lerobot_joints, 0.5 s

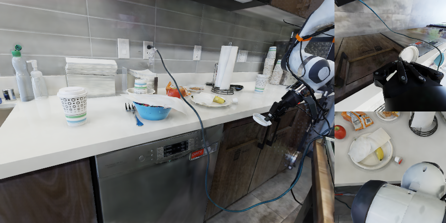R joints -22 13 -25 -154 79 138 -97, 312 -203 -24, 47 36 -81, 27 81 52, 2. Camera 236 720 273, 58 -73 -36, -76 -64 7
{"j1.pos": -21.8, "j2.pos": 13.2, "j3.pos": -24.7, "j4.pos": -153.6, "j5.pos": 79.4, "j6.pos": 137.8, "j7.pos": -97.0, "grip.pos": 2}

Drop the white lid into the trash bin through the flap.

{"j1.pos": -27.6, "j2.pos": 43.9, "j3.pos": -15.3, "j4.pos": -141.2, "j5.pos": 124.5, "j6.pos": 121.1, "j7.pos": -132.7, "grip.pos": 0}
